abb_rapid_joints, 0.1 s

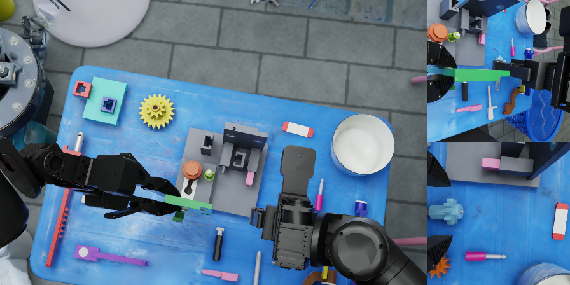R joints 1 -29 40 -107 -92 39 -73, 255 -120 41, 17 -2 -99, -11 -99 0, 63. L joints -15 52 -51 -106 6 8 -53, 273 73 135, -15 -72 -67, -98 20 0, 8. Camera 172 0 1089, 21 0 -98, 1 -100 0
T_ROB_R: MoveAbsJ [0.7,-29.4,39.6,-107.2,-91.7,39.0,-72.7], vmax, fine, tool0;
T_ROB_R: g_MoveTo 62.6;
T_ROB_L: MoveAbsJ [-15.4,52.3,-51.2,-105.7,6.4,7.7,-52.8], vmax, fine, tool0;
T_ROB_L: g_MoveTo 8.2;

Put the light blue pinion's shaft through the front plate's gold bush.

T_ROB_R: MoveAbsJ [0.2,-28.9,40.1,-105.4,-90.7,38.9,-71.4], vmax, fine, tool0;
T_ROB_L: g_MoveTo 0.0;
